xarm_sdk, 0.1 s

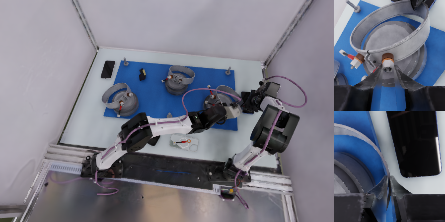R 361 -423 55, 58 6 -81, -35 -89 -31, 5. L 299 -263 128, 67 -63 -40, -74 -47 -48, 18. Camera -149 -25 937, 47 3 -88, 3 -100 -1
right.set_servo_cartesian([361.0, -422.7, 55.3, -159.2, -29.5, -32.0])
right.set_gripper_position(49)
left.set_servo_cartesian([298.9, -263.4, 127.9, -129.3, -51.2, -101.0])
left.set_gripper_position(174)

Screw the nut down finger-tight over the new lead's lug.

right.set_servo_cartesian([362.4, -425.6, 56.4, -159.6, -30.3, -31.8])
right.set_gripper_position(0)
left.set_servo_cartesian([302.6, -265.0, 125.8, -116.4, -29.4, -117.8])
left.set_gripper_position(0)
